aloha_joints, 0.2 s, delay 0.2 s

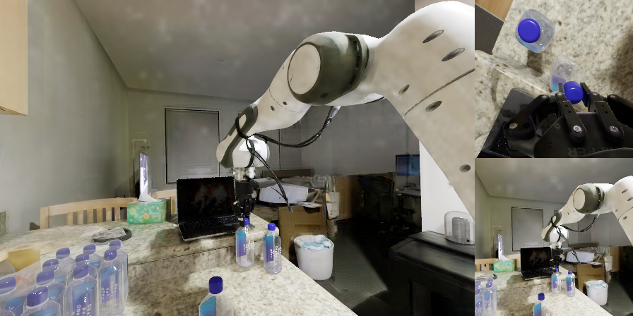R joints -7 26 -16 -95 9 121 -33, 633 -228 188, 1 0 -100, -14 99 0, 31. Camera 111 324 434, 71 -70 1, -70 -71 -2
[-0.118, 0.453, -0.273, -1.659, 0.162, 2.111, -0.569, 0.34]

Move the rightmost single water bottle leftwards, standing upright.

[-0.116, 0.444, -0.277, -1.646, 0.145, 2.078, -0.559, 0.00]
